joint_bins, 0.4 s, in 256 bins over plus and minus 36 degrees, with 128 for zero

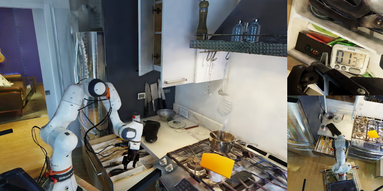R joints 1 30 -15 -132 8 145 72, 412 -132 -79, -30 0 -95, 95 -5 -30, 88. Camera -476 -932 842, 76 58 -30, 60 -80 0

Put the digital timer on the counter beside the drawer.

128 135 125 129 129 132 132 255
